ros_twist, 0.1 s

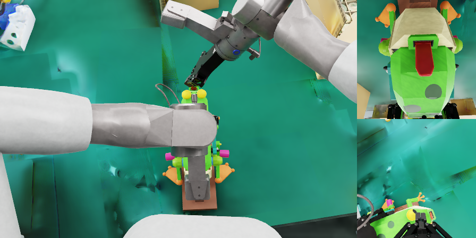R 523 -4 236, 3 52 -85, 92 -34 -18, 0. L 448 -12 192, 52 -1 -86, 2 100 0, 60. Camera 7 -6 1010, 48 3 -88, -4 -100 -6

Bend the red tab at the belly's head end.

right_twist: {linear: {x: 0.000, y: 0.000, z: 0.000}, angular: {x: 0.00, y: 0.00, z: 0.00}}
right_gripper: {position: 0.000}
left_twist: {linear: {x: 0.000, y: 0.000, z: 0.000}, angular: {x: 0.00, y: 0.00, z: 0.00}}
left_gripper: {position: 0.047}
